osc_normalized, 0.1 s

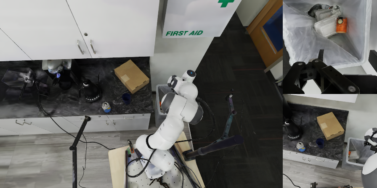R 481 -395 100, 9 6 -99, 32 94 8, 78. Camera -60 96 1356, 43 -11 -90, -25 -97 0

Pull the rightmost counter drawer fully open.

[-0.028, 0.082, 0.008, -0.037, 0.005, 0.035, 0.16]
